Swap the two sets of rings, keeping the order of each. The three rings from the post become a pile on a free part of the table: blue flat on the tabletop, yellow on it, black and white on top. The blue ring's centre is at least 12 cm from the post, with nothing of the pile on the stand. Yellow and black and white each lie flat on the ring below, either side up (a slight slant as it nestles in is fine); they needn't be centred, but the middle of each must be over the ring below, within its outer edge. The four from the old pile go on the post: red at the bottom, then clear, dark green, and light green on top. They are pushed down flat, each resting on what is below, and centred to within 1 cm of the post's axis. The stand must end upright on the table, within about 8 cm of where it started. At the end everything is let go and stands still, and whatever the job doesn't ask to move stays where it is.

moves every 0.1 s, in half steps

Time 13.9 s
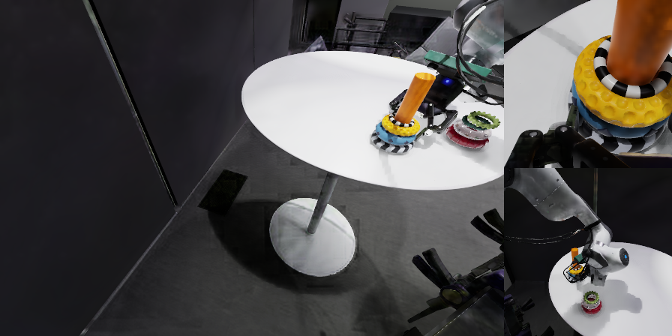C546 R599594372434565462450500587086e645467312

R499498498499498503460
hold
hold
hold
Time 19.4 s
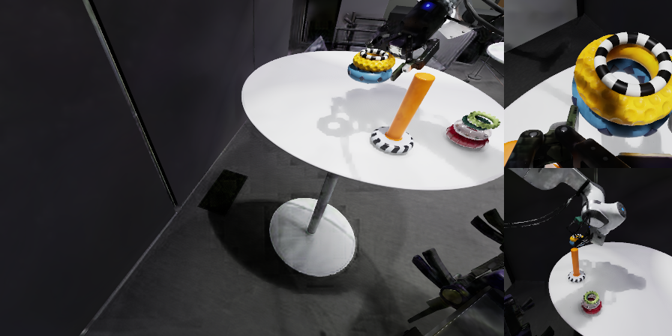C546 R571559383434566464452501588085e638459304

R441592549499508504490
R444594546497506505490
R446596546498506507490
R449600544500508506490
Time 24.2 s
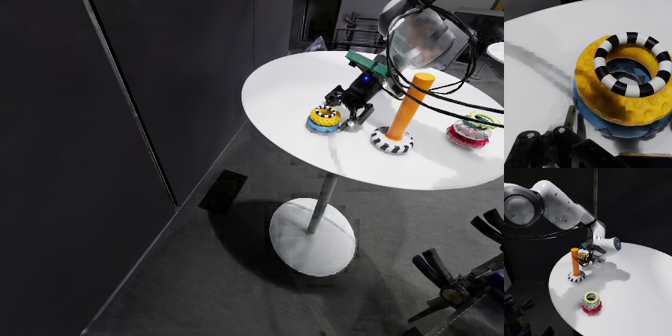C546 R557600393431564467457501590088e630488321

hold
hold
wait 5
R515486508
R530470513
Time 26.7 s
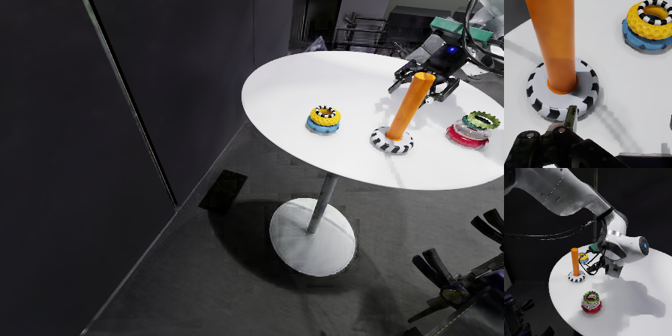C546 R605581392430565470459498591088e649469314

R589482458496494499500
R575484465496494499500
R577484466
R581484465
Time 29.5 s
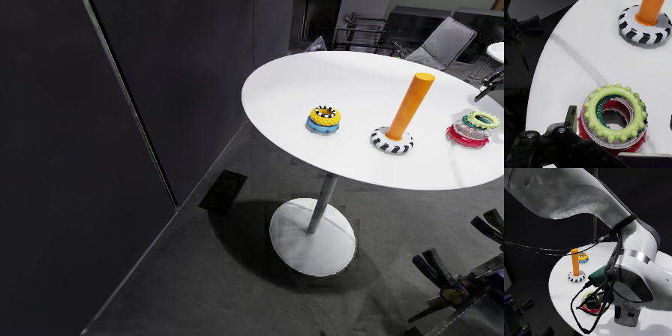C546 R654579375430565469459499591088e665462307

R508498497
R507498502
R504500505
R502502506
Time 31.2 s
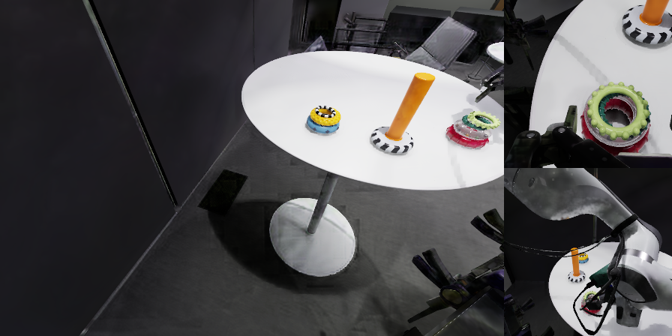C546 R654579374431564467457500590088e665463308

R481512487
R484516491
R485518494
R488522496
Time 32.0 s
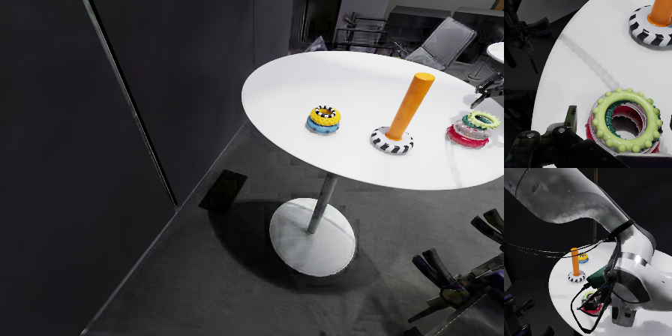C546 R652582372431563464456502590088e664464309

R491512505506504500500
R494510506506504500500
R492510507506504500500
R491508505504504501500
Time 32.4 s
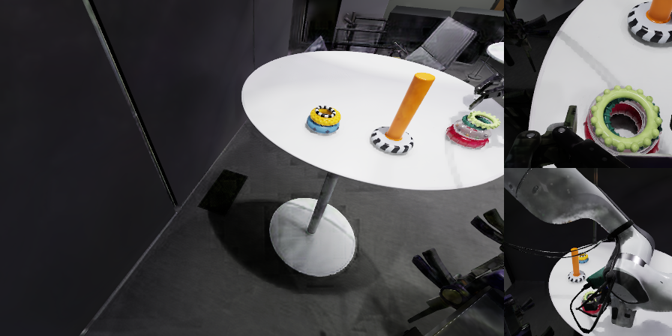C546 R652583372431564466457502590088e664464309

R492504503
hold
R500496500
R502494499
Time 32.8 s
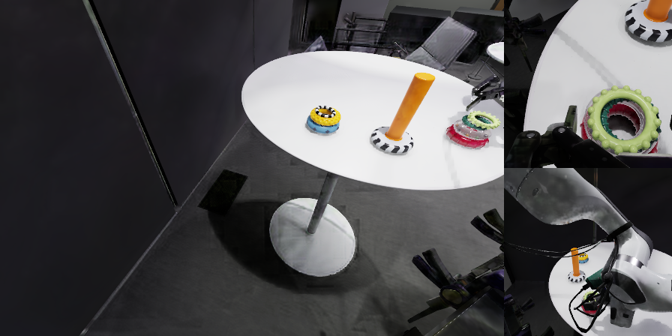C546 R651584373431564467457501590088e664464309

R502494499
R501494497
R501494497
R501496497
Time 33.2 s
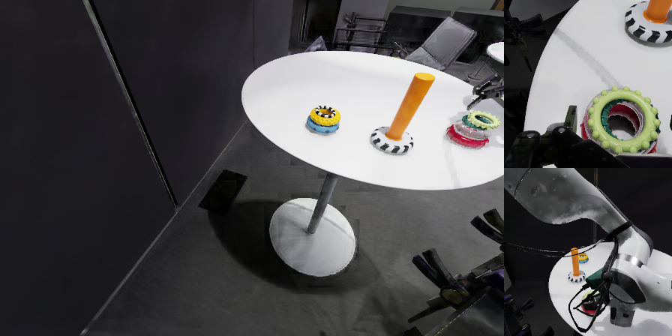C546 R651583373431564467457500590088e664463309

hold
hold
hold
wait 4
R501500502500500500460
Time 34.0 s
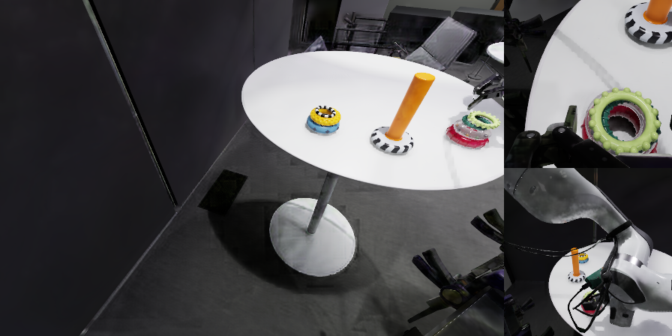C546 R651583372431564467457500591087e664463308

R501500502500500500460
R501502502500500500460
R501502502500500500460
R501502502500500500460
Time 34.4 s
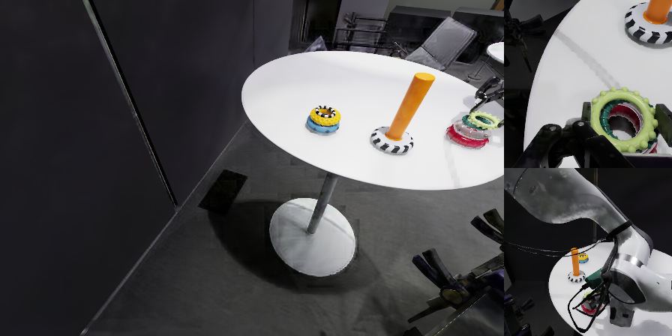C546 R651583372431564467458500591064e664463308

R501502502500500500460
R501502502500500500460
R501502502500500500460
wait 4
R489486506
R478472511
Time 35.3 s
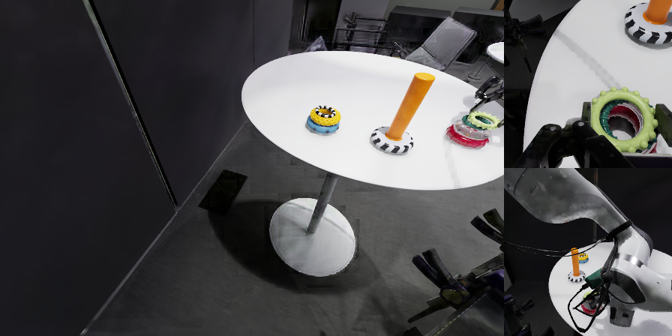C546 R650583373430564467457500590064e664463308

R451472525
R431472534
R423480536
R418492538
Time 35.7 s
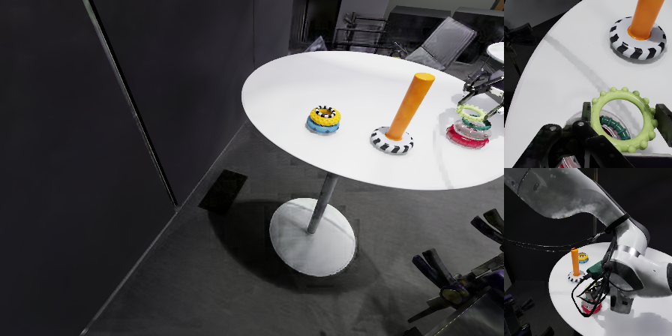C546 R643580376430563468457498590064e662463308

R417502540496502495490
R415510543496502495490
R416524545496502495490
R418538544495502497490
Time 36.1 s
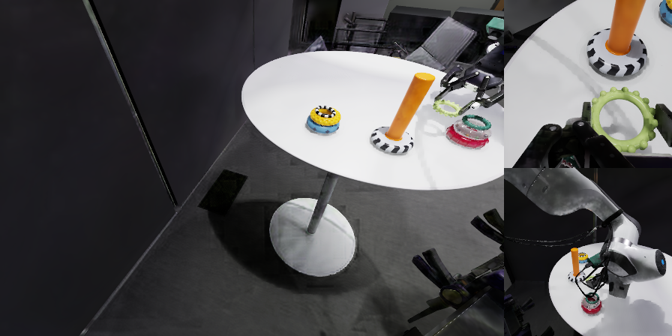C546 R628580382430564468456497590064e658464310

R420546546495502497490
R434558541495502497490
R448562534494502496490
R463560527494502496490
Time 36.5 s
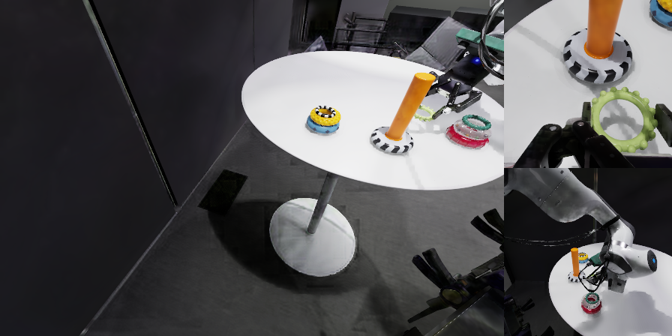C546 R618587387430564468456497590064e655470314

R472552524495504497490
R478542522495504497490
R485534518495502497490
R488530515495502497490
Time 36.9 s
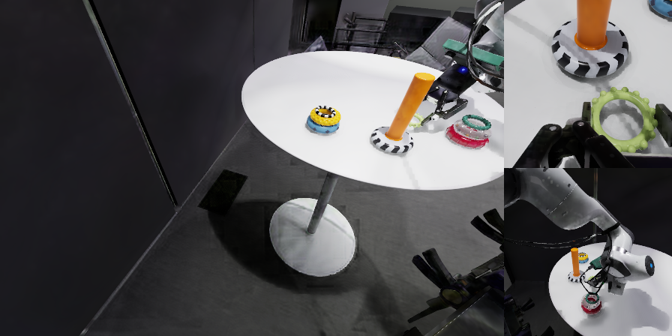C546 R616593389430564468456498590064e654474317

R489528512494502496490
R491526509496502495490
R490526508496502495490
R490526508
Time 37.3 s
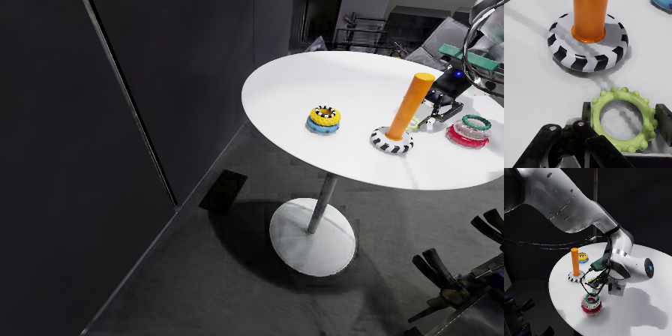C546 R616596389430564468457498590064e654476318

R490522508
R492518507
R494512506
R494510506
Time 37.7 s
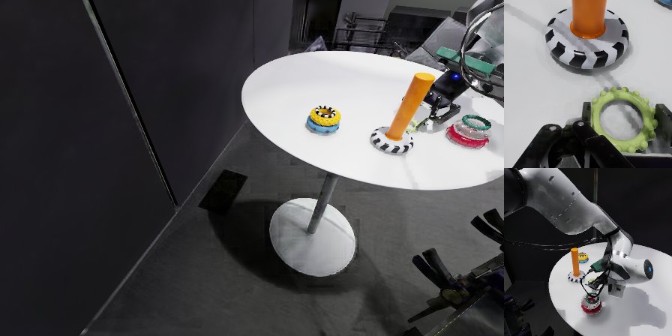C546 R615597389430564468457498590064e654477319

R494508506
R495506504
R496506501
R500506500
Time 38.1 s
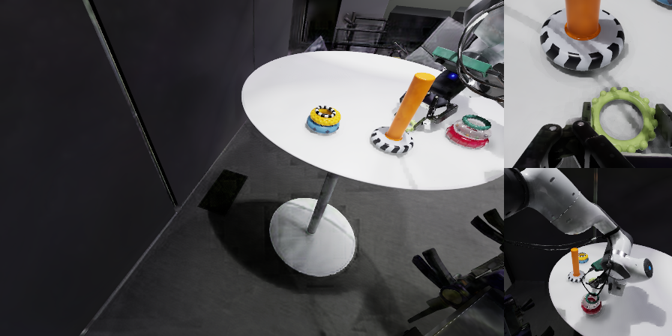C546 R614597390431564468457500590064e653478319

R504506499
R503506497
R503506497
R503506497
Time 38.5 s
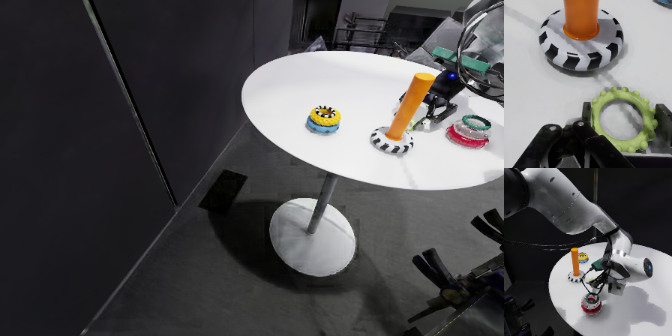C546 R614597390431565468458500591064e653478319

R503506497498500501525
R503506497498500501525
R503504497501498502525
R503502497501498502518
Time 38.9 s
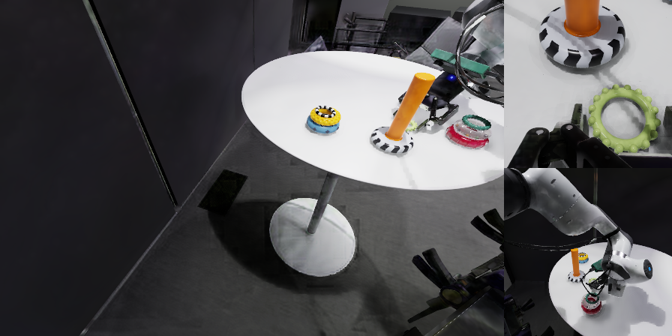C546 R614599390431565467458501591083e653479320

R500496500501498502509
R500490500
R500490500
R501490496
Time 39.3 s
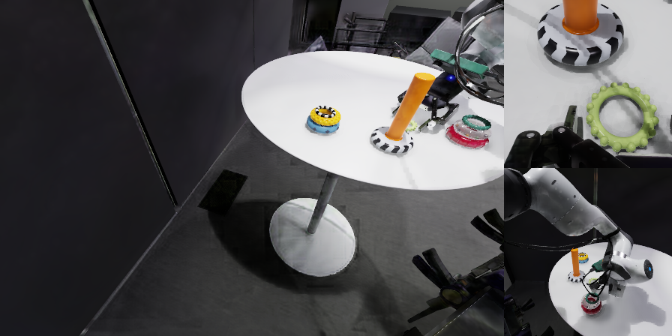C546 R614599391431565468458501591088e653479320

R500492494
R500492494
R500494494
R501494496
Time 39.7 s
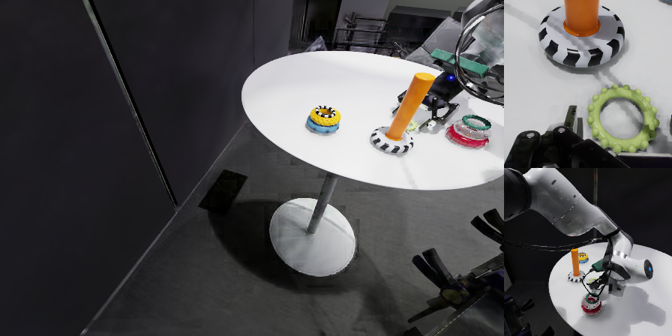C546 R614599390431564467457500590088e653479320

R508474497
R515452499
R538420494
R559396487
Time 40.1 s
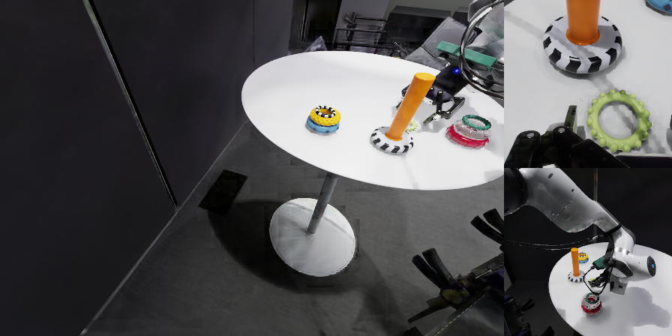C546 R616592391430563467457499590088e654476318

R579408472
R589428456
R589452445
R565476449
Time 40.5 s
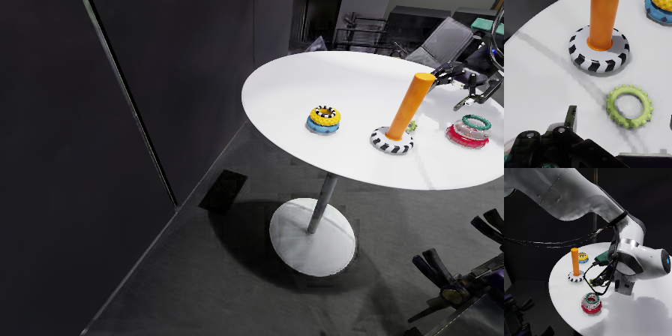C546 R629580388430563468458499591088e658469314

R564492445
R565500442
R573504440
R561502448
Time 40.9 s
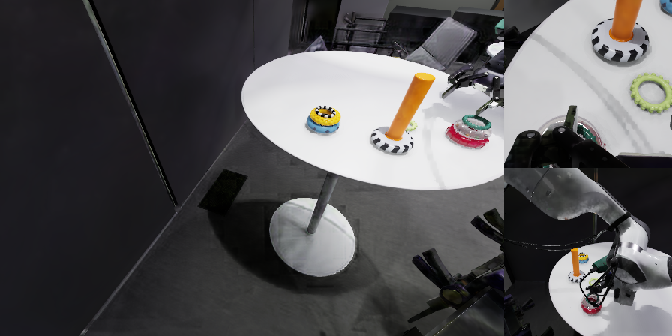C546 R639580382430563468458500591088e660466311

R556504452
R549506456
R544508460
R539508464
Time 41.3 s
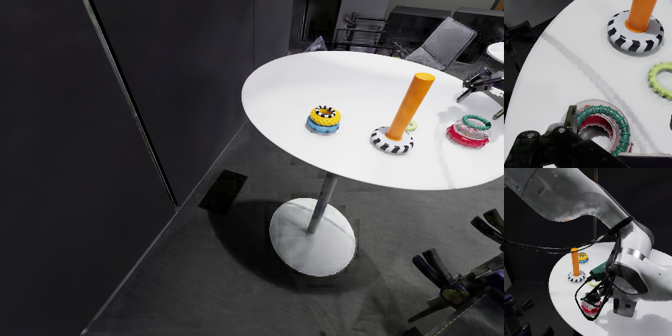C546 R646581378429563468458499591088e663465310

R530506471
R518510477
R510514480
R504518482
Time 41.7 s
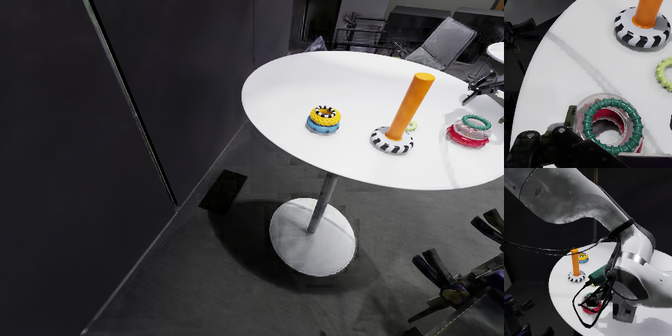C546 R648582376429563468458499591088e664465309

R503522484
R504526488
R505530490
R506530494
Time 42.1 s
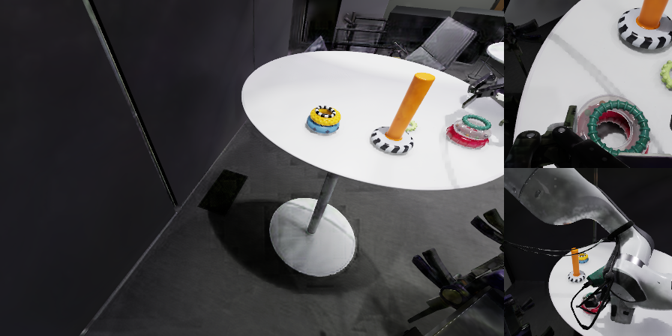C546 R648583374429562467458500591088e664465309

R507528496
R506526498503500495500
R506522500502500493500
R507522502502500493500
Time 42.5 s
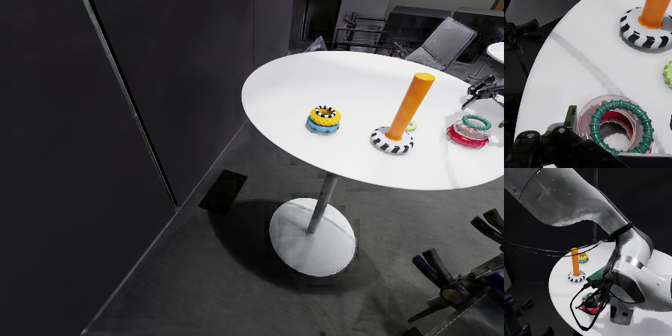C546 R648584374429562467458500591088e664465310

R507520502502500493500
R504518499
R502512499
R499508498
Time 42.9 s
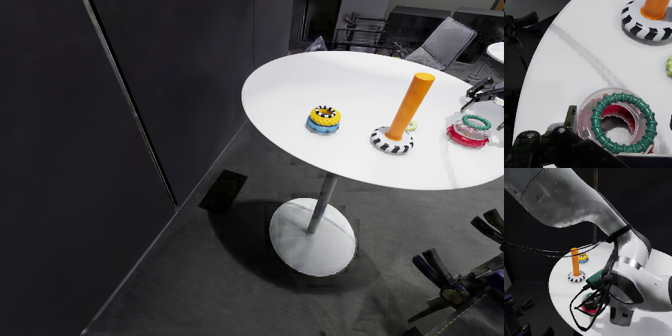C546 R649586374431564467457500591088e664465310

hold
hold
hold
hold
hold
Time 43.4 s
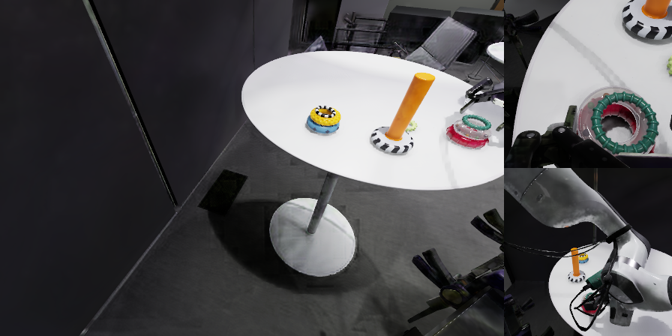C546 R649586374431565467457500590088e664465310

R501498502500500500460
R501498502500500500460
R501498502500500500460
R501498502500500500460
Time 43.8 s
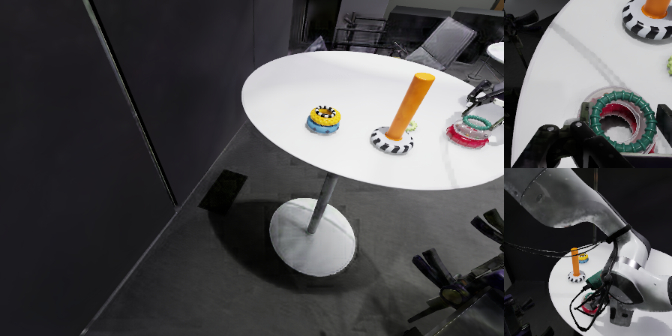C546 R649586374431564467457500590065e664465310

R501498502500500500460
R500498500500500500460
R500498500500500500460
R500498500500500500460
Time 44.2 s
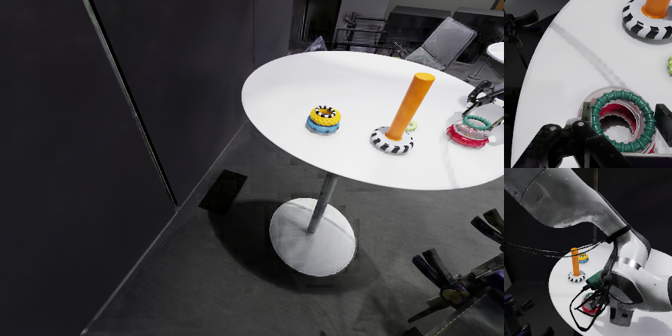C546 R649586374431564467457500590064e664465310

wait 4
R492480496
R486462490
R463460470
R441464448
R430472437
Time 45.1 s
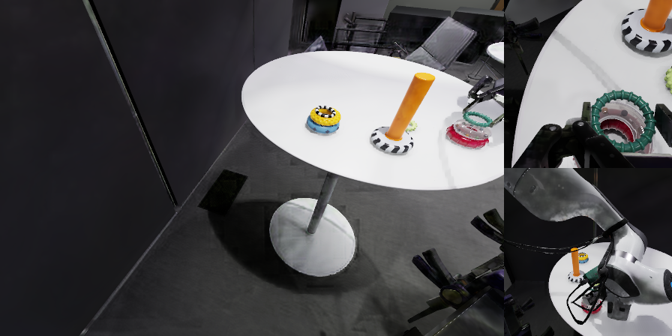C546 R645582371431564467456499590064e663461307

R422490431
R420502430
R415510429
R436506448500506500490
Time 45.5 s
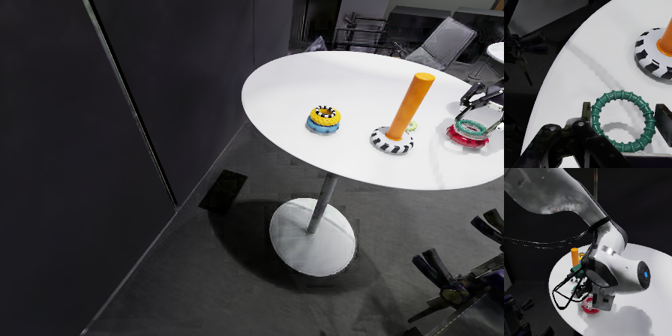C546 R635583363432564465455500589064e659456303

R439510449500506500490
R437516451503508501490
R429522446503508501490
R443516456503506501490
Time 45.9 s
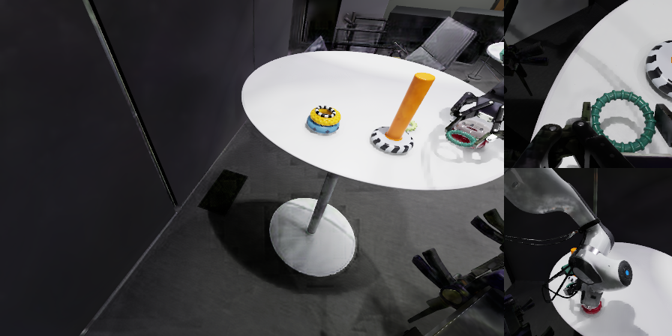C546 R626586357432564465455502590064e656454301

R450522458
R457526466505504503490
R460530469505506503490
R463530470505504503490
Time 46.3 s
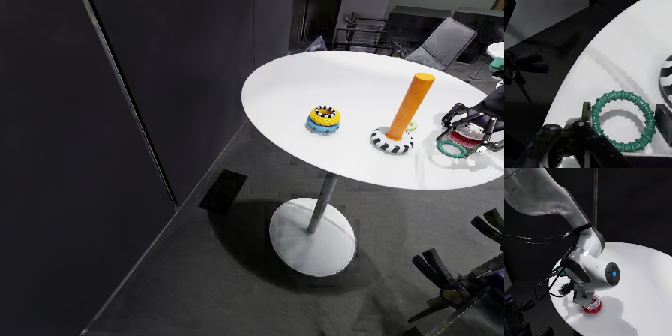C546 R619591350432564465456502590064e654453300

R469526477
R476524485
R482524491
R488526496
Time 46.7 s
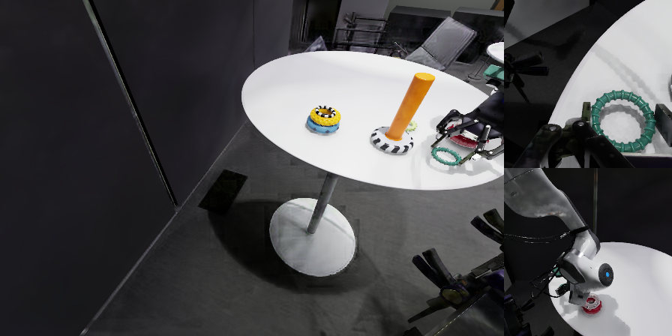C546 R616593348432565465456501590064e653454300

R491528497
R491530497
R489530497
R489526499
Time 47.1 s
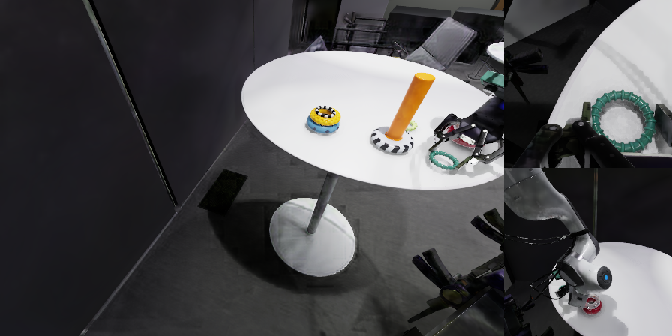C546 R616596347432565466456501590064e653455302

R490520501
R491516503
R492512503
R493510504
R493510504
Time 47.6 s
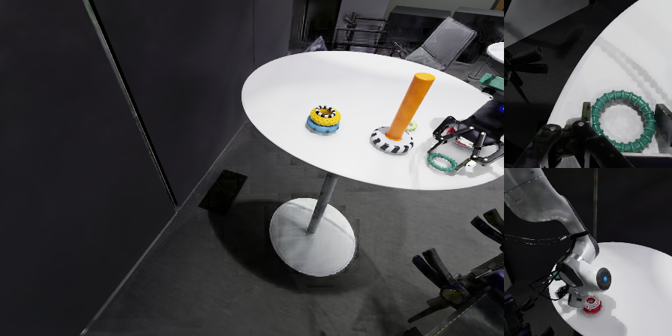C546 R616597347432564466456501590064e652455302

R493510504
R494510502
R497508499
R502504499
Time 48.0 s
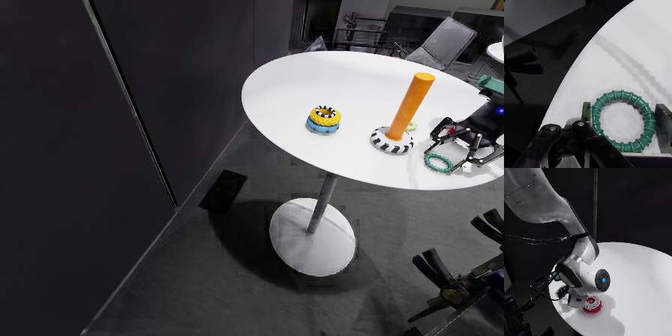C546 R614598347431564467457500590064e652456303

hold
hold
hold
R504498499500500500525
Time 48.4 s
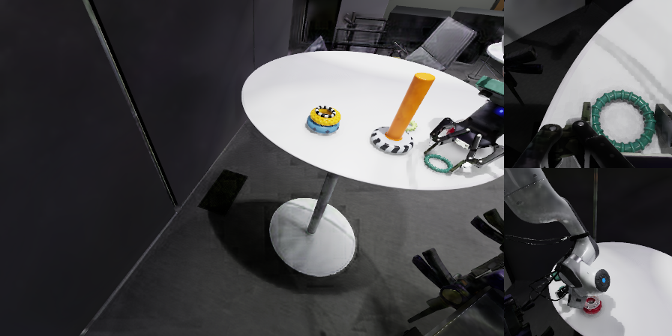C546 R614599347431564467457500590064e652456303

R504498499500500500525
R504498499500500500525
R502498499500500500518
R499498498498500501509
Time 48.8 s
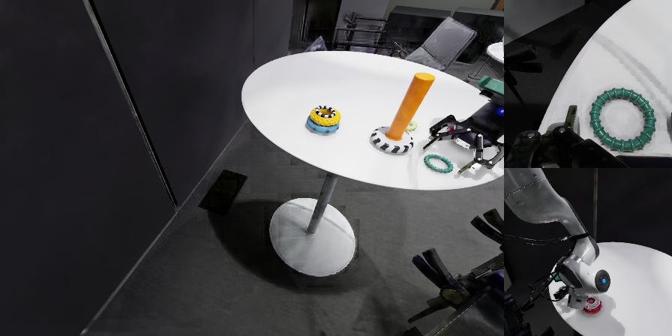C546 R615599347431564467457500590088e652456303

hold
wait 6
R508480504
R516462509
R546442531
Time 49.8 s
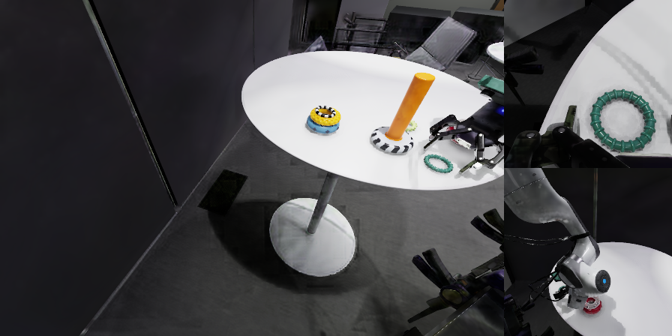C546 R615597348430564467457500590088e652456303

R573424549
R587426559
R592434560
R588448555
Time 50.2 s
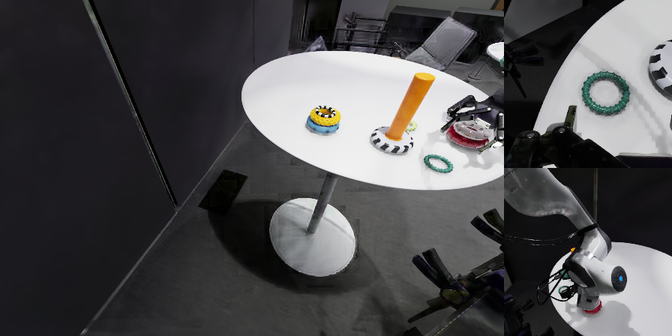C546 R627588356430564468458498591088e655454301

R563468536
R561478539
R567488543
R578490552
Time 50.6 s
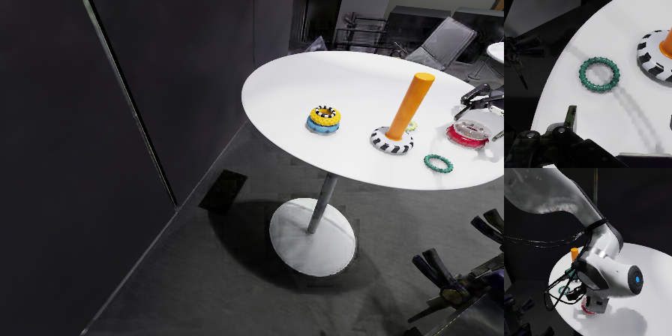C546 R635584361430564469458498591088e658455301

R565496542
R568504545
R573508547
R582512555
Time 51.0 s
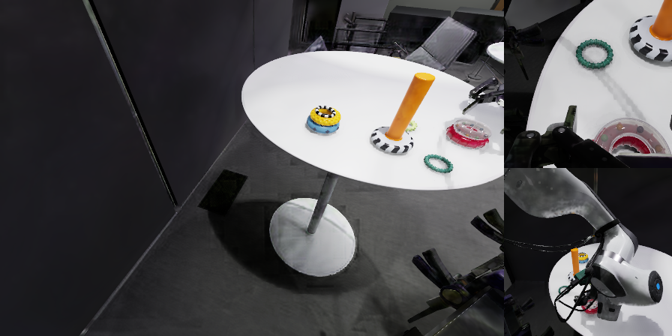C546 R644583368430564469458498591088e662459305

R566510546
R563522544
R558530542
R556532540495498497500
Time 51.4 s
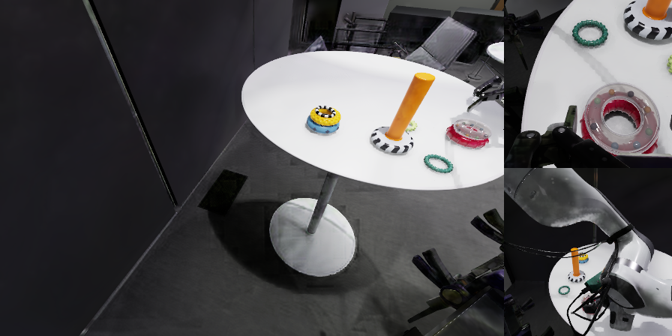C546 R652585373430564469458498591088e665464309

R536538526
R520538515
R506536504
R501526504
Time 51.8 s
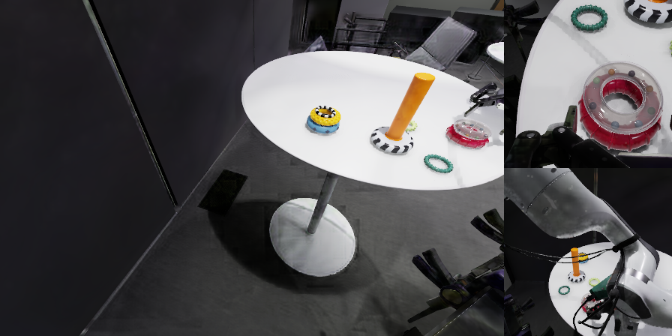C546 R655591375429563468458499591088e667469312

R494514502
R491508503
R488504502
R487504500
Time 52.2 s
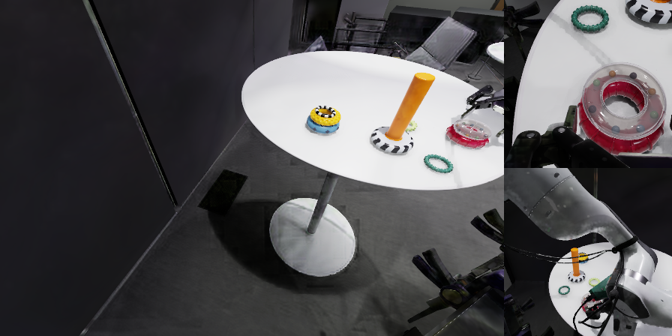C546 R653592374429563467458500591088e666470313

R486504496
R486504496
R491502497
R496502499
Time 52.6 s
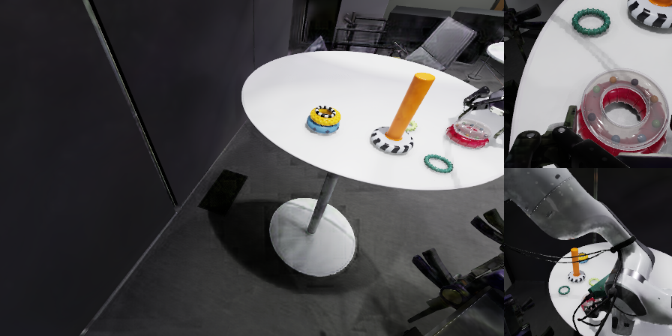C546 R651592373430562466457500590088e666470313

R499500503503502495500
R501500504503502495500
R501500504503502495500
hold
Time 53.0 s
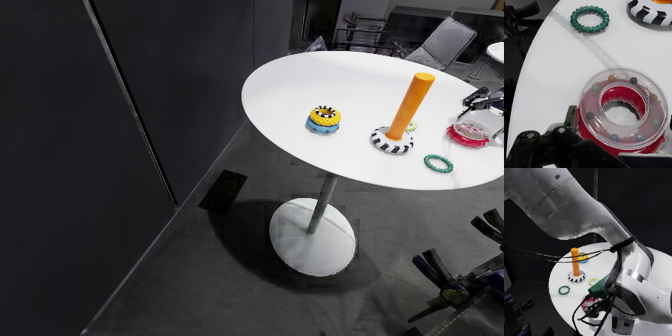C546 R651593374430563467457500590088e665470313

R500496500
R501494497
R503496497
R505498496
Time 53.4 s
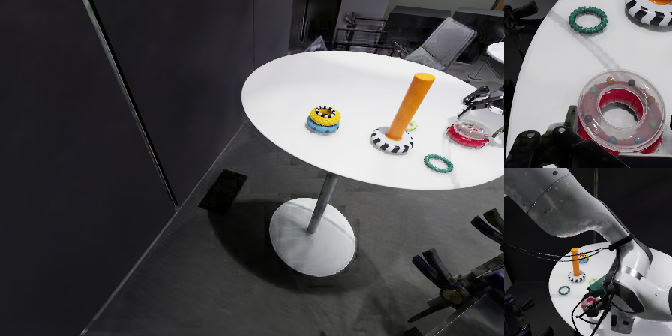C546 R651592374431564467457500591088e665469312

R503500497
R504502499
hold
hold
